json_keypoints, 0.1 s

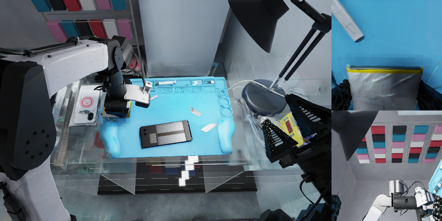R 219 -226 250, 93 37 0, -1 2 -100, 94. L 369 135 28, -2 1 -100, -100 5 2, 65. Camera 53 -8 572, 49 0 -87, -2 -100 -1
{"right": {"points": [107.3, -270.4, 250.1, 219.5, -227.3, 306.4, 218.1, -224.9, 192.8]}, "left": {"points": [371.3, 133.8, 147.5, 326.9, 137.1, 28.3, 411.7, 133.1, 26.8]}}

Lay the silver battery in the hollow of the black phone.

{"right": {"points": [107.3, -270.4, 250.2, 219.4, -227.1, 306.7, 218.1, -224.8, 192.8]}, "left": {"points": [347.7, 87.6, 179.8, 307.4, 92.2, 60.2, 386.1, 92.1, 59.6]}}
